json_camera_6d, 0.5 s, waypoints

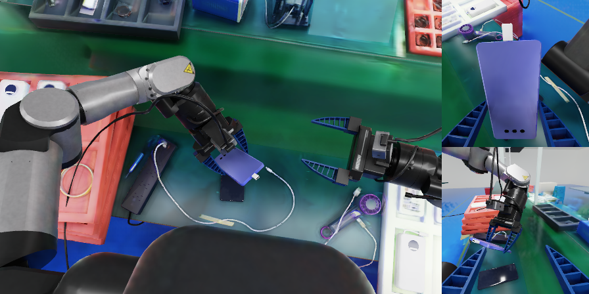R 202 -11 683, -95 -26 18, 30 -93 23, 89. L 31 35 800, 52 70 50, -75 65 -13, 74. Camera 948, 0 -24 -97
{"right": {"position": [0.202, -0.011, 0.683], "rotation": [-0.103, -0.273, -0.957, 0.301, -0.925, 0.231], "gripper": 0.089}, "left": {"position": [0.031, 0.035, 0.800], "rotation": [0.412, 0.305, -0.859, -0.750, 0.649, -0.129], "gripper": 0.074}}

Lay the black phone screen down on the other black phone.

{"right": {"position": [0.219, -0.014, 0.682], "rotation": [-0.152, -0.300, -0.942, 0.380, -0.897, 0.224], "gripper": 0.090}, "left": {"position": [0.036, 0.044, 0.832], "rotation": [0.360, 0.610, -0.706, -0.899, 0.429, -0.088], "gripper": 0.033}}
